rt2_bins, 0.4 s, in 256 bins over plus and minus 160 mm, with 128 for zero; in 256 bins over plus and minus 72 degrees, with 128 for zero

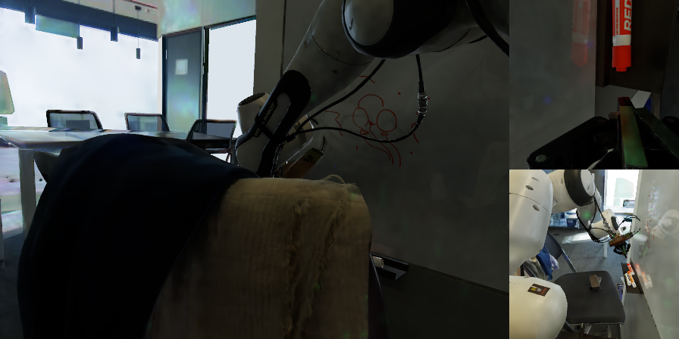R 695 -292 170, 3 -46 -89, -7 89 -46, 0. Camera 103 403 439, 71 -68 -15, -69 -73 5

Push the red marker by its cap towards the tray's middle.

0 132 119 110 127 128 128 254
